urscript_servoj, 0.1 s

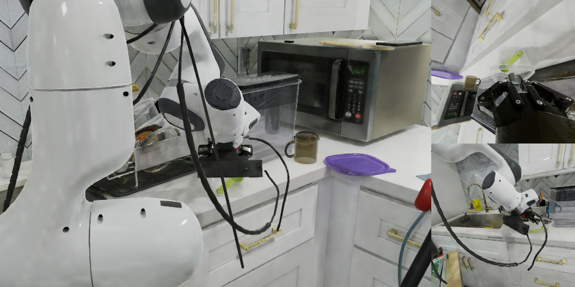R joints 7 4 -21 -130 108 173 -113, 599 -197 80, 73 -7 -68, 9 100 -2, 23. Camera -475 -126 474, 95 -4 -30, -4 -100 0
servoj([0.1257, 0.0753, -0.3597, -2.2622, 1.8826, 3.0127, -1.9717])
rq_move(189)

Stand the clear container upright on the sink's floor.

servoj([0.1205, 0.0727, -0.3639, -2.2647, 1.8765, 2.9861, -1.9655])
rq_move(180)
